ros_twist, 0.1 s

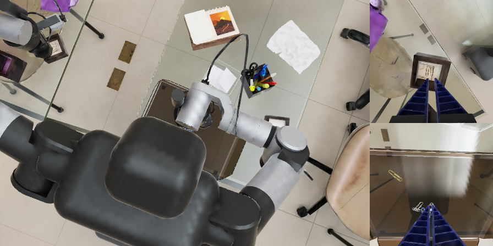R 221 -44 40, 0 0 -100, 3 -100 0, 7. L 279 498 57, 13 -9 -99, -57 -82 0, 14. Camera 109 -67 1408, 7 3 -100, 36 -93 -1

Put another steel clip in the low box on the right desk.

right_twist: {linear: {x: 0.013, y: -0.063, z: 0.093}, angular: {x: 0.00, y: 0.00, z: 0.00}}
right_gripper: {position: 0.004}
left_twist: {linear: {x: -0.002, y: -0.005, z: 0.063}, angular: {x: 0.00, y: 0.00, z: 0.00}}
left_gripper: {position: 0.014}
